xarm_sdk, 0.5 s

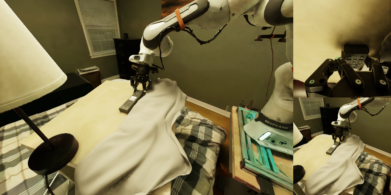R 647 289 15, -7 50 -87, -99 -16 -1, 50. Camera 315 669 335, 48 -66 -57, -82 -57 -3
arm.set_servo_cartesian([647.1, 289.3, 15.4, -179.5, 30.1, -80.7])
arm.set_gripper_position(482)

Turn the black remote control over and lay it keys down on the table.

arm.set_servo_cartesian([650.3, 300.6, 79.9, -207.0, 34.6, -123.2])
arm.set_gripper_position(92)
